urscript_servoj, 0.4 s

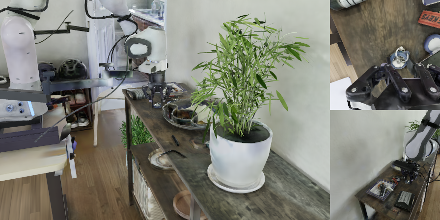R joints 4 28 -10 -128 12 156 87, 538 -71 13, 1 0 -100, 97 -24 1, 38. Camera 120 -1325 553, 31 86 -39, 94 -34 1
servoj([0.0648, 0.4812, -0.1776, -2.2362, 0.2038, 2.7287, 1.5218])
rq_move(145)

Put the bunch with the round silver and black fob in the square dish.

servoj([0.0808, 0.4140, -0.1984, -2.2499, 0.1765, 2.6750, 1.5222])
rq_move(254)
